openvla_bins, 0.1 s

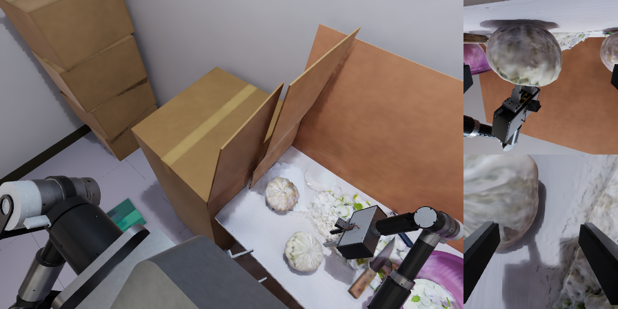R 317 268 771, -41 43 80, 62 -51 59, 48. L 77 353 769, 90 -21 38, -40 -76 52, 82. Camera 882, 0 -56 -83

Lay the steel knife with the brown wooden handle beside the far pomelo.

130 132 124 121 158 156 150 129 128 128 128 128 128 249
